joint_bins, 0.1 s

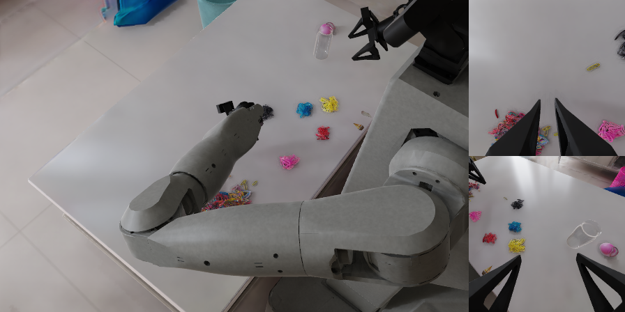R joints -36 -97 81 106 -64 6 19, 419 -476 146, 57 48 -67, 64 -77 0, 89. L joints 67 32 -104 -100 121 28 -59, 505 10 60, 29 -4 -96, -40 -91 -9, 24. Camera 21 564 1209, 34 -40 -85, -76 -65 0

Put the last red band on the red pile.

128 128 128 128 128 128 128 254 128 134 127 125 128 125 128 68
